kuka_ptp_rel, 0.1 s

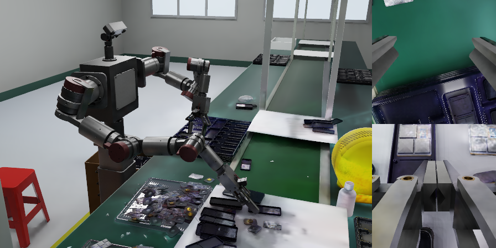R joints 159 -70 -88 -28 18 58 -12, 760 -355 19, 66 9 -75, 14 -99 0, 1. L joints 9 96 -44 -65 -68 109 30, 375 80 109, -8 -23 -97, -95 30 0, 70. Camera 937 -1617 820, -32 88 -34, 94 34 0

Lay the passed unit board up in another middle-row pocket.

R: PTP_REL {A1 0.79, A2 -0.03, A3 0.02, A4 0.55, A5 -0.33, A6 0.23, A7 0.00}
R: GRIP(0.0)
L: GRIP(71.8)
